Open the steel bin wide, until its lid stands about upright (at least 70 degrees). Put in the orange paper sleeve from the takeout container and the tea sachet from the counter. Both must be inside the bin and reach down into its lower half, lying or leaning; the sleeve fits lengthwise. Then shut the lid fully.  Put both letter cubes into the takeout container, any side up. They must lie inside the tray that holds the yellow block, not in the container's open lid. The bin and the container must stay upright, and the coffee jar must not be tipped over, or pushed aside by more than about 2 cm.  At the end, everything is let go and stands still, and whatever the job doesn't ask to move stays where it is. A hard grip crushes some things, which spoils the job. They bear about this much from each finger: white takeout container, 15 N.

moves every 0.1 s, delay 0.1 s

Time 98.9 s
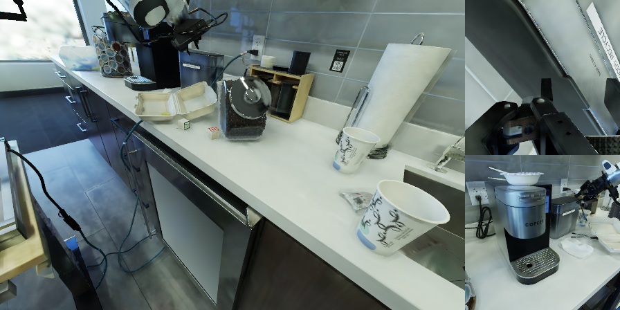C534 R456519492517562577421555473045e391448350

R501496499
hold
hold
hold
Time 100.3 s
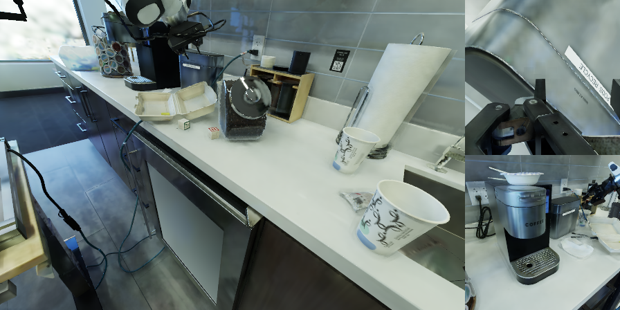C534 R458524480521567571412545484054e385443347

R500518456491514511500
R500518454491514511500
R500518453491514511500
R500517454491514510500
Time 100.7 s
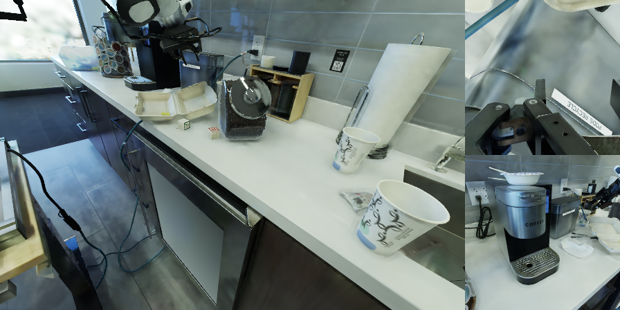C534 R458529468523573564406535494054e379439345

R500518453491514510500
R499518453491514510500
R499517453491514510500
R499517453491515510500
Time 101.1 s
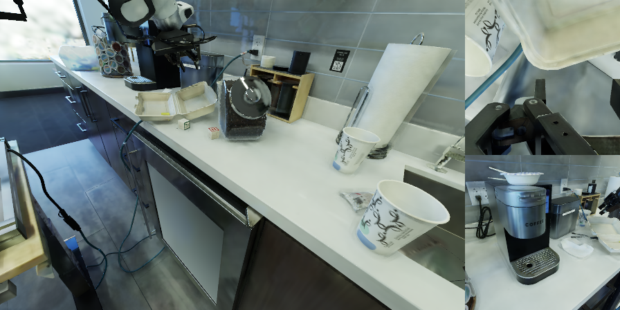C534 R459535455523580556403525504054e374436344

R499517453491515510500
R498516453491515510500
R498516453491515509500
R498516453491515509500
